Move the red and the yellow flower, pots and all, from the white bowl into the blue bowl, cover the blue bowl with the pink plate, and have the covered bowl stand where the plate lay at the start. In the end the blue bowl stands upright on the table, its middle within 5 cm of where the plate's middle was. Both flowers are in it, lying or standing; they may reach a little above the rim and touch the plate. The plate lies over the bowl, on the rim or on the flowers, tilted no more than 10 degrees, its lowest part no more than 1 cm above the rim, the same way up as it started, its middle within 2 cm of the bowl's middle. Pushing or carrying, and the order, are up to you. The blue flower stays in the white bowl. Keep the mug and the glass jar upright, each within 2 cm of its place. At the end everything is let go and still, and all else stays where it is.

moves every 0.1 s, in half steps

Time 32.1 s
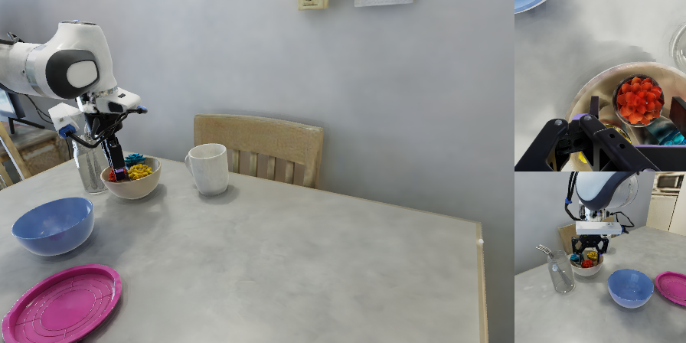C527 R404589436491599509446488583068e381486320

R497534518
R499530521
R499528521
R498526523
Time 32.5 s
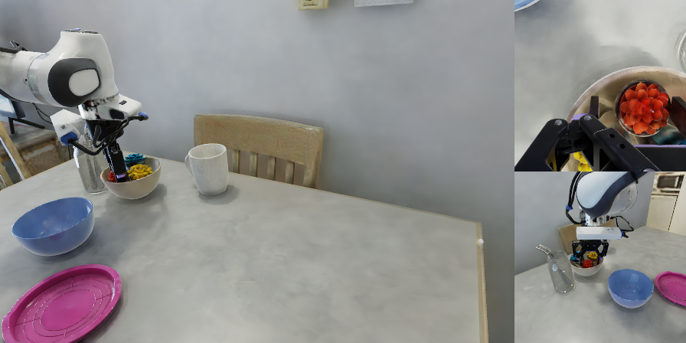C527 R403592436491599509446487583068e381488321

R499528521
R499528521
R499524519
R500520517
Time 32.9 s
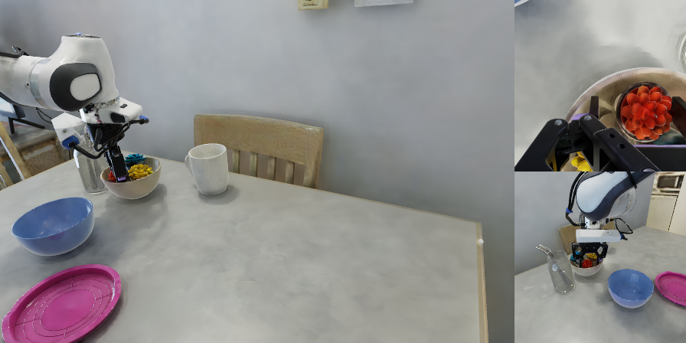C527 R403594437491599510446487583068e381489321

R500516517
R499514515
R499512515
R499512515
R499510515
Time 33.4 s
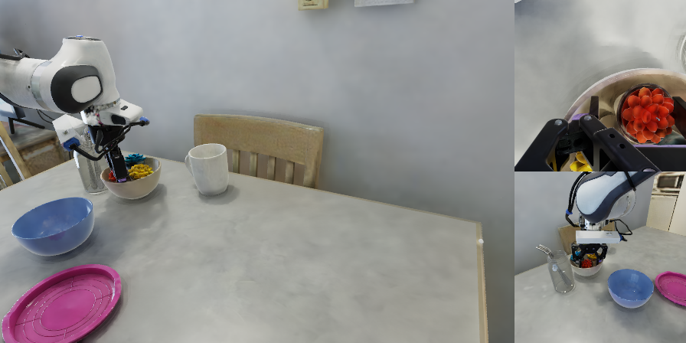C527 R403595437491599510446487583068e381490321

R501506513
R500502511
R502498507
R501496503
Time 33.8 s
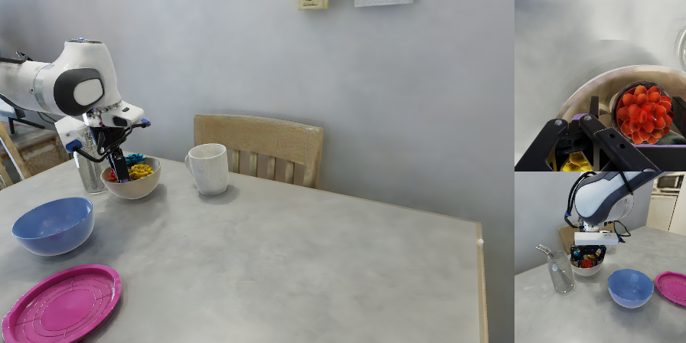C527 R403596439491599511446486583068e381493322

R501496498
R500498496
R500498496
R500498496
R500498496
R500498496
R500498496
R500498496
R500498496
R500498496498500499460
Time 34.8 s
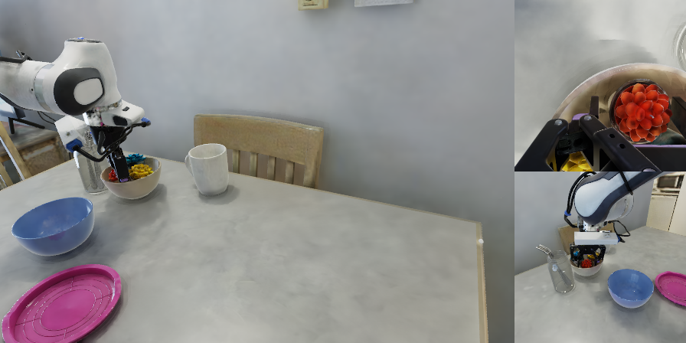C527 R403596439491599511446486583067e381493322

R500498496498500499460
R500498496498500499460
R500498496498500499460
R500500496498500499460
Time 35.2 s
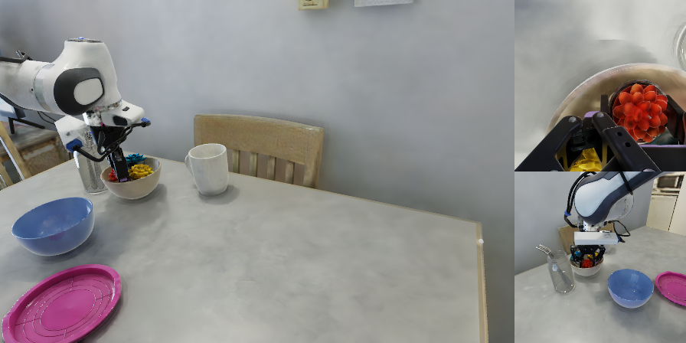C527 R403596439491599511446486583051e381493322

R500500496498500499460
R500500496498500499460
R500500496
R500500496
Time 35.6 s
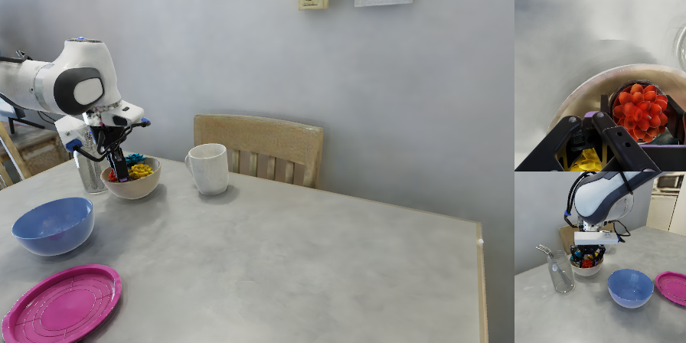C527 R403596439491599511446486583051e381493322

hold
hold
R501466496
R503434497
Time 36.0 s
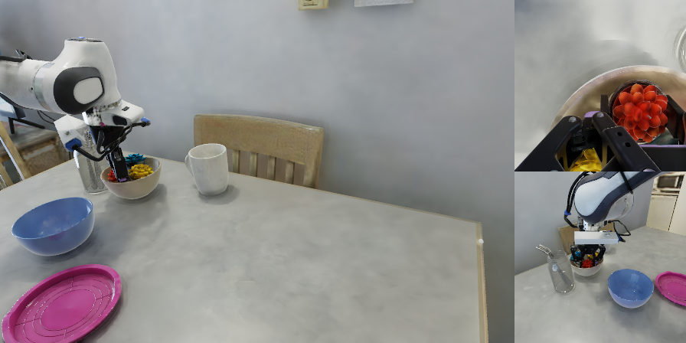C527 R403595439491599510446486583051e381491322

R500394487
R496366475
R488386453500514494490
R478416432498526489490
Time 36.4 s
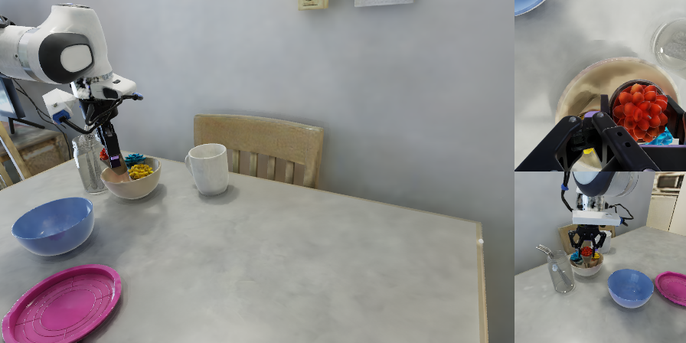C527 R402579437491599511448486584051e379481318

R467456411495538485490
R459480404496544482490
R471494425500534483490
R471494423502534484490
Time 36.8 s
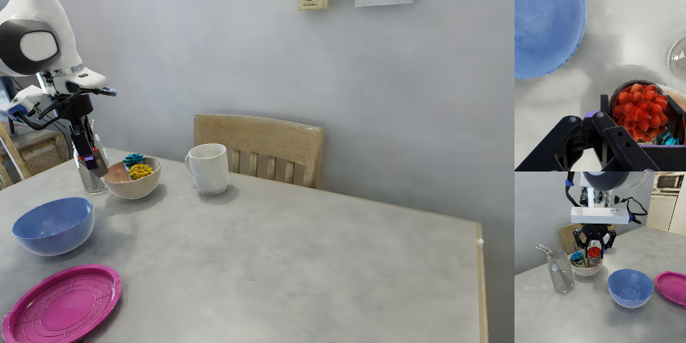C527 R395575425498600507464493593051e372467312

R474492422504536482490
R480490433504532484490
R473486430506534485490
R467484428506536483490
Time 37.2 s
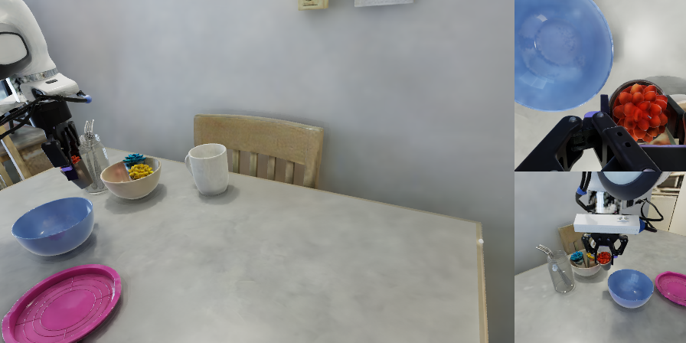C527 R391576414506600504480497598051e366459306

R473484441506530485490
R468484437506530485490
R471484442507530486490
R473484447507530486490
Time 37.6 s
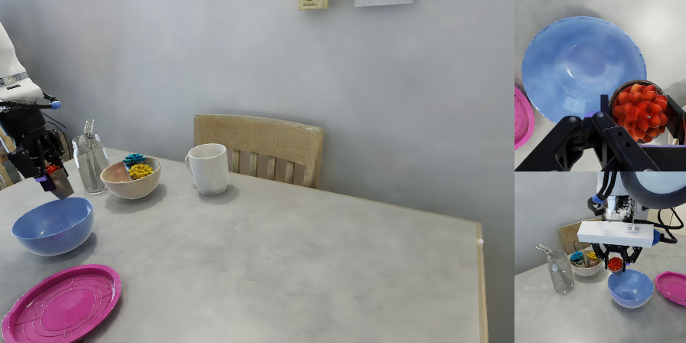C527 R386576403513599501496500600051e361453300

R482484468509520488490
R485482477510518491490
R489482485510516491490
R491482490510514491490
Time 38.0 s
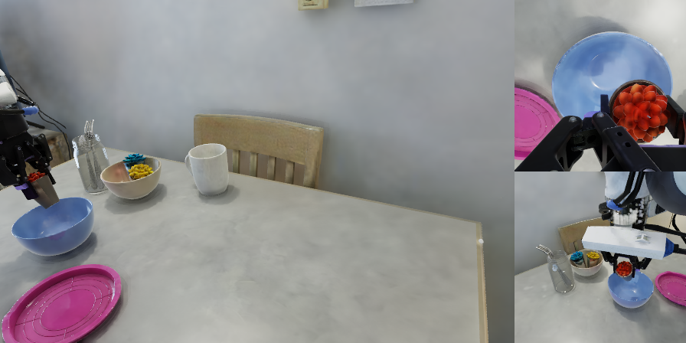C527 R383576395517599498506501600051e358450296

R489482494510512491490
R489484500509510493490
R490484503509508493490
R494482504509508493490
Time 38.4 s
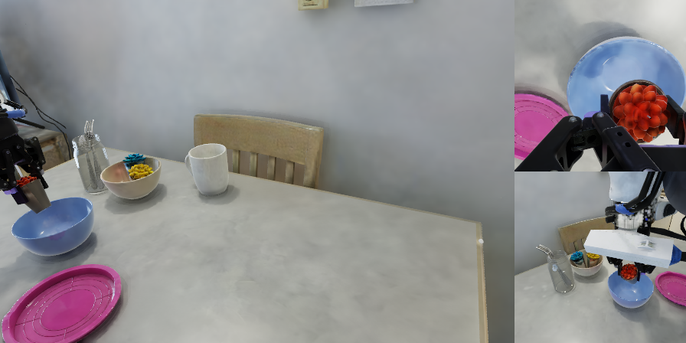C527 R381576392519598497512501599051e357448294

R494482504509506493490
R493482506508506495490
R496482511510504495490
R498482516510502495490
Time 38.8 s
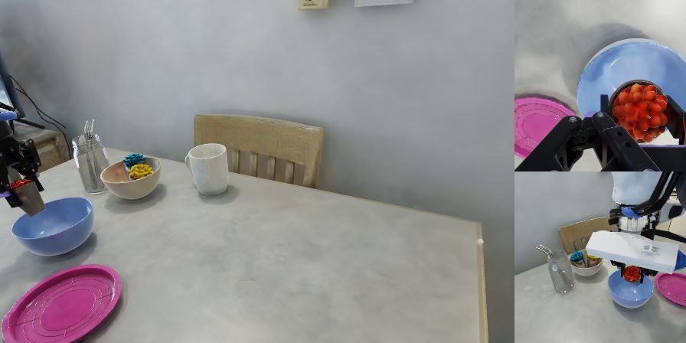C527 R380576390520598496515501599051e356448293

R500482522510500495490
R502482524510498497490
R501482526510498497490
R501482526510498497490
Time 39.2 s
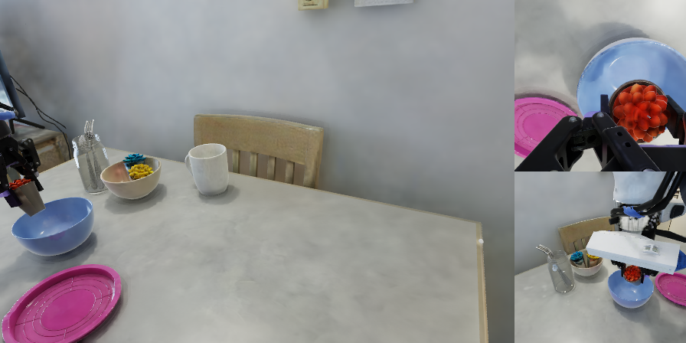C527 R380576390521598497516500599051e356447292

R502484522510498497490
R500488517505500498490
R501494509
R500500504
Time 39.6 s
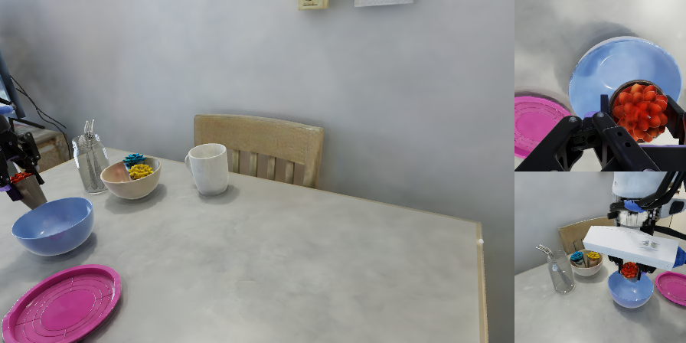C527 R380574392521598500515497599051e356447292

R501502503
R501502503
R501502503
R501502503
R501502503
R501502503
R501502503
R501502503
R501502503
R504532506
R506560507
R507580509
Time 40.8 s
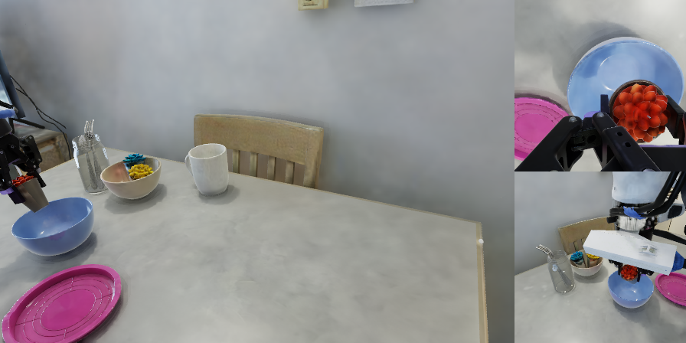C527 R380577392522597500515497599051e356448293

R507576509
R507570509
R505558510
R503548510502502505490
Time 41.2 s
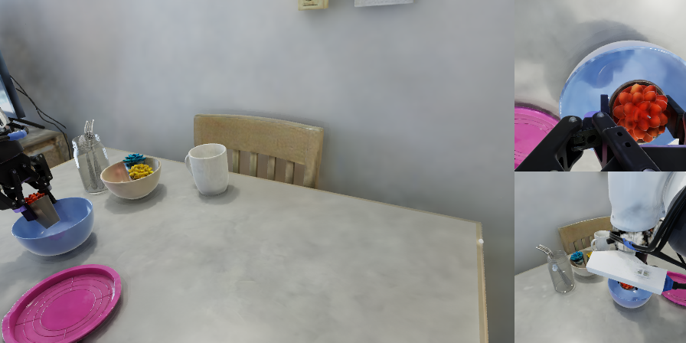C527 R383586392525597500514497599051e354452299

R499542508502502507490
R495536507502502507490
R493532506502502507490
R493528506502502507490
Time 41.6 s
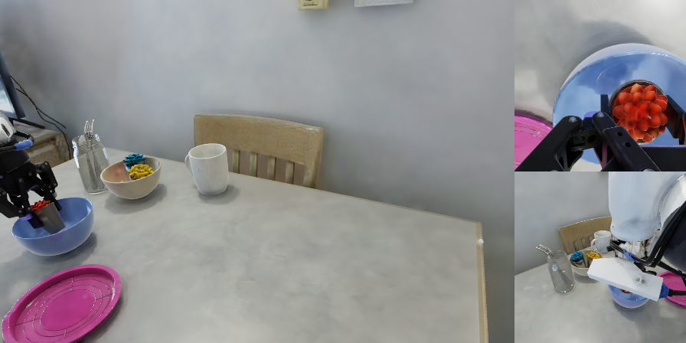C527 R383591392525597500514496599051e354455301

R493528506502502507490
R494528504501502509490
R494526504501502509490
R494520504502502507490
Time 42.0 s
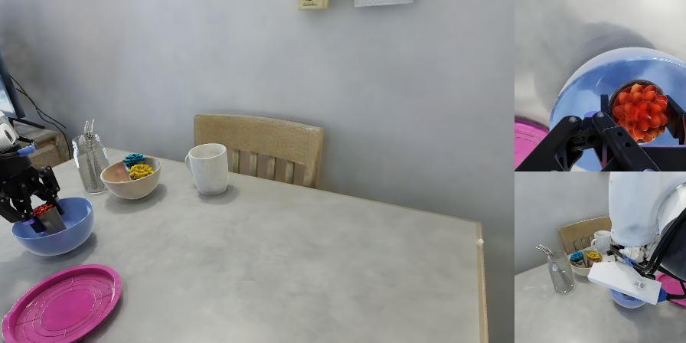C527 R384593393525597500515496599051e354456302

R494514504500502506490
R492510504500502506490
R492508504500502506490
R492508504500502506490
